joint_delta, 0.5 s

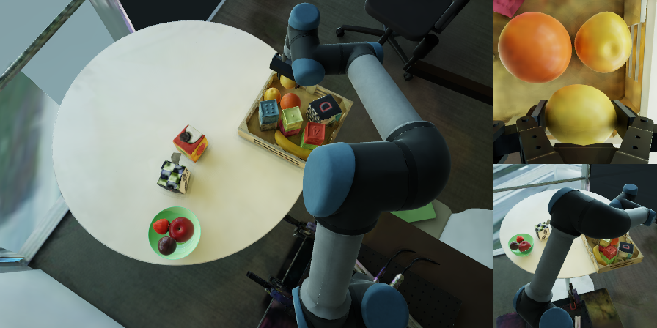R joints -235 -53 80 -117 -90 -145, 511 -506 76, 0 0 -100, 100 0 0, 57. Camera 351 57 983, 14 -24 -96, -86 -51 1

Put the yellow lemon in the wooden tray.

R500524520457500500460
